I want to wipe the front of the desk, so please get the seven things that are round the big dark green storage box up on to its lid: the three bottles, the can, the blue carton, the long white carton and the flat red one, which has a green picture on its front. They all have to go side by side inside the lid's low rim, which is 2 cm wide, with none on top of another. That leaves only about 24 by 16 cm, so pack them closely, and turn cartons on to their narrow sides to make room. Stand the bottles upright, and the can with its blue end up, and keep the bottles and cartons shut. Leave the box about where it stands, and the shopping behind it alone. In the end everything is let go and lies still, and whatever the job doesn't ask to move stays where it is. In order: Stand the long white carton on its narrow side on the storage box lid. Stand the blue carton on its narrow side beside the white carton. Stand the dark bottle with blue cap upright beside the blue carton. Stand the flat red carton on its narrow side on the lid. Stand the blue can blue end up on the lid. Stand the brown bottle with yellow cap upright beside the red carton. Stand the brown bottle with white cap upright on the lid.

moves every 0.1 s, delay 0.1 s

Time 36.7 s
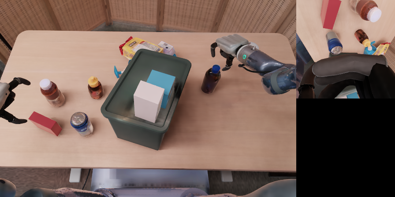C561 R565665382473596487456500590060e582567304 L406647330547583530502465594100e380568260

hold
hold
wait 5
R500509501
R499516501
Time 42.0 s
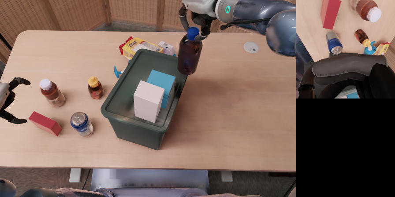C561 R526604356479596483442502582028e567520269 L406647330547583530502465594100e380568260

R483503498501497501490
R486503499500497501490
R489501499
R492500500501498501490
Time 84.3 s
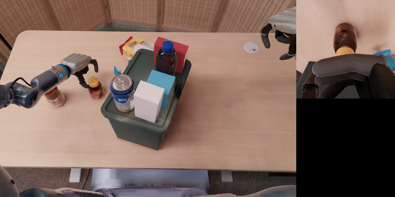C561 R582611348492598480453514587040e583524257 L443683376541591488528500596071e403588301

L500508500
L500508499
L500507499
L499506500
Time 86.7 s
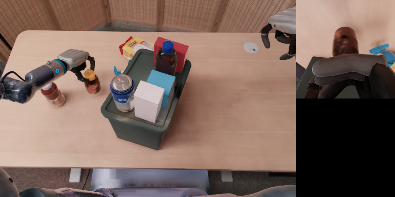C561 R582611348492598480453514587040e583524257 L442673375540591487528501596037e400578300

L503440509501499500490
L510441507
L513441507
L519443505
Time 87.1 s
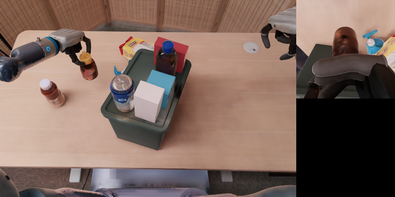C561 R582611348492598480453514587040e583524257 L444650377541591487527502596037e402559297

L523445504501499500490
L531448501
L535451499500500501490
L541456496
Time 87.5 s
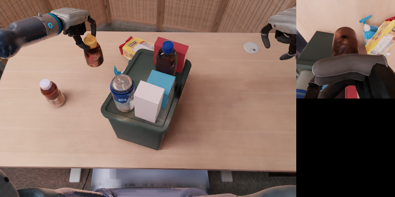C561 R582611348492598480453514587040e583524257 L454631377540591487526503597037e411542294

L545460494
L543472491
L539481490
L535487490
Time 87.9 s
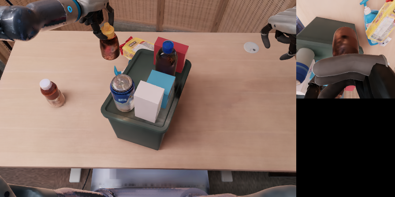C561 R582611348492598480453514587040e583524257 L470618373540591487526503597037e426529291

L523491495
L521496494
L522501491
L526501489502501500490
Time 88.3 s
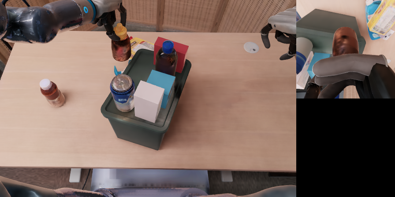C561 R582611348492598480453514587040e583524257 L480617370540591487525503597037e435526290

L521500492
L515499495
L512500495501501500490
L510501496
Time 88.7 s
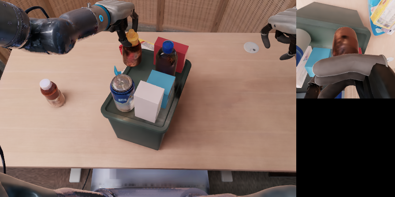C561 R582611348492598480453514587040e583524257 L487618366540591487526502596037e443525289

L508501497
L507500498
L506499499
L506499498501501500490
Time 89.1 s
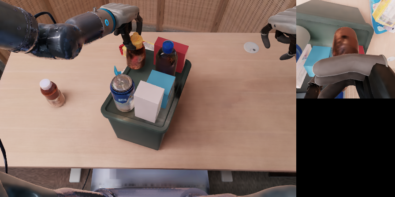C561 R582611348492598480453514587040e583524257 L490619364540591487527502596037e445525289

L506500498
L505499499
L504498500
L503497501
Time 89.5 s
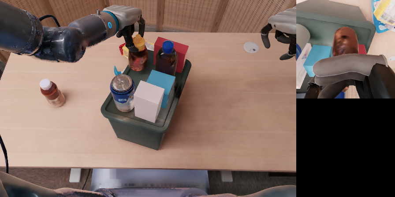C561 R582611348492598480453514587040e583524257 L491620363540591487527502596037e447525289

L502497501
L501497501
L501498501
L501497502
L501498501
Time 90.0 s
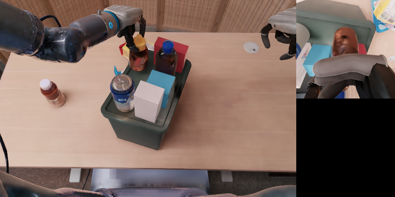C561 R582611348492598480453514587040e583524257 L492619363540591487527502596037e447525289

L500499501
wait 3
L501501500501500499490
L503503499502500499490
L503504498
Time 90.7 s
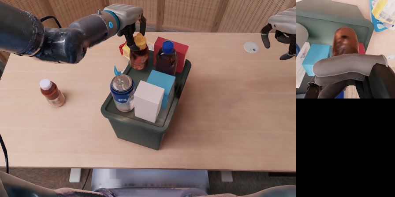C561 R582611348492598480453514587040e583524257 L492619363540591489527500596037e447525289

L504505497
L505504498
L506505497
L506504498
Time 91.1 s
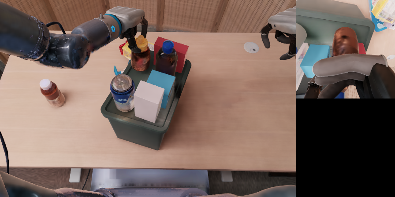C561 R582611348492598480453514587040e583524257 L493620363540591490527499596037e449526290

L504505498
L503506499
L502506499
L501506499
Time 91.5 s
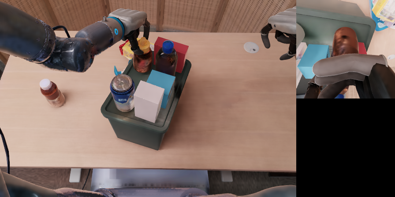C561 R582611348492598480453514587040e583524257 L495622362540591490527499596037e450527291

L500506499
L500506499
L500506499
L501504499
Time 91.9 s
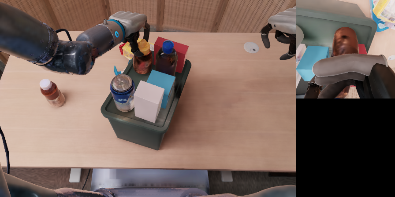C561 R582611348492598480453514587040e583524257 L495624362540591490527499596037e451528292

L500503499
hold
hold
hold
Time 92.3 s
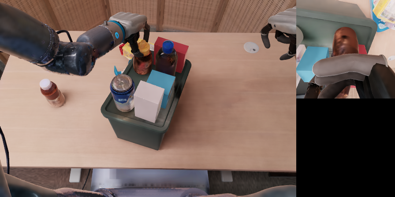C561 R582611348492598480453514587040e583524257 L495624362541591490527499596037e451528293

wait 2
L500501499500500500522
L500501499500500500522
L500500500500500500517
L500501499499500500505
hold
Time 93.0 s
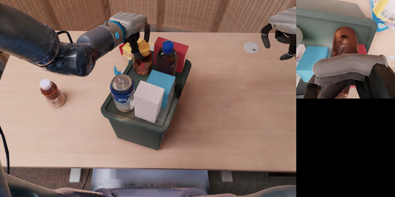C561 R582611348492598480453514587040e583524257 L495624362541591490527499596047e451528293

hold
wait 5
L500491500
L500482500
L501481502501501500519
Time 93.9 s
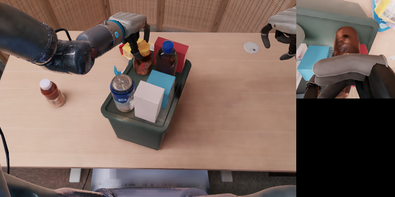C561 R582611348492598480453514587040e583524257 L495623362541591489527500596047e450527292

L500487501501501500519
L499494500501500500511
L499497500501500500505
L492499501
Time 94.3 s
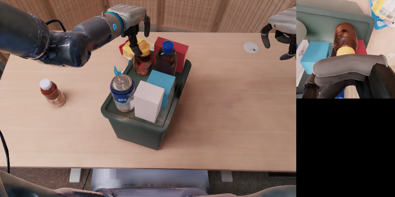C561 R582611348492598480453514587040e583524257 L495618362541590489527499596062e448525289

L484498503501500501500
L473500505501499502500
L466502505501498502500
L463504505
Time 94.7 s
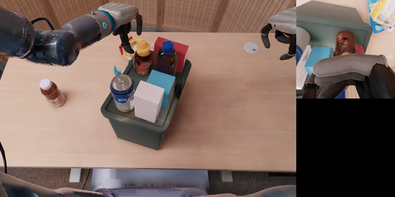C561 R582611348492598480453514587040e583524257 L487618364540591491527498596062e443525289

L477502504
L477503504501499501500
L471505504502499502500
L463506505502498502500
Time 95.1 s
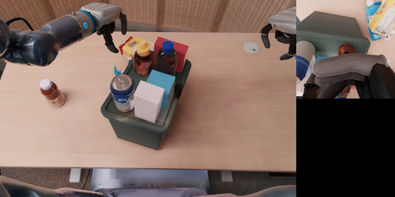C561 R582611348492598480453514587040e583524257 L476620366539592492526497597062e435526290

L476504503
L476506503501499502500
L471508504
L464510505501498502500
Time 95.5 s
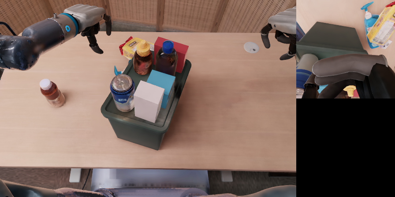C561 R582611348492598480453514587040e583524257 L464622367537593494524496597062e428528290

L475507503501499502500
L478510502501499503500
L473513502502500503500
L467518501501499504500
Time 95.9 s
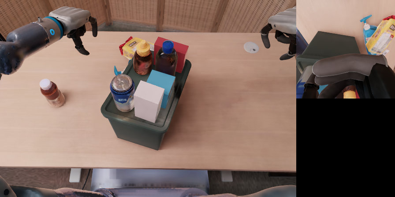C561 R582611348492598480453514587040e583524257 L453626369534594497523495597062e422531291

L477513500
L480515500500500503500
L476520499501501504500
L472525498500501504500
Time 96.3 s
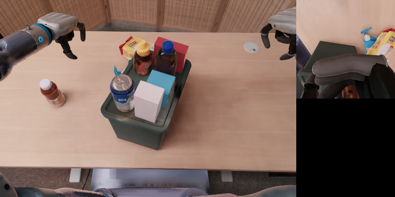C561 R582611348492598480453514587040e583524257 L443632369529596498523495597062e417535293

L481517498500500503500
L482518498500500503500
L480522498500502504500
L474528495499502505500
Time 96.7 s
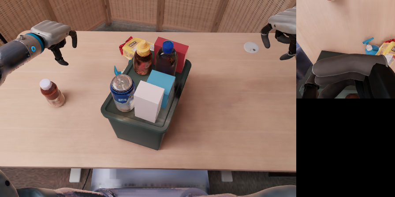C561 R582611348492598480453514587040e583524257 L434639369525597498524496597062e414540296

L483519497
L483519497500501502500
L479522498500501503500
L474528495499501504500
